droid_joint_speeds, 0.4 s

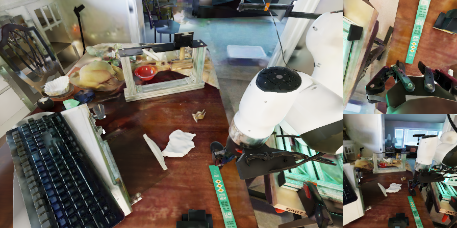R joints 87 11 -35 -165 16 171 96, 237 231 105, 2 -6 -100, 88 48 -2, 61. Camera 335 553 610, 21 -68 -70, -95 -30 0

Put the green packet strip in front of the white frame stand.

[-0.02, 0.00, 0.12, 0.10, 0.15, -0.06, 0.05, 0.30]
